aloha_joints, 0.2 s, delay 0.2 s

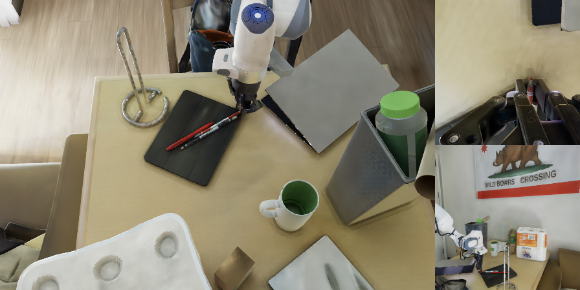R joints 21 47 -14 -95 11 142 49, 672 97 29, 2 -4 -100, 74 67 -1, 19. Camera 1281 112 974, -45 -6 -89, -14 99 0
[0.364, 0.823, -0.238, -1.655, 0.196, 2.472, 0.856, 0.21]

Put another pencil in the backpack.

[0.357, 0.828, -0.230, -1.657, 0.194, 2.491, 0.866, 0.21]
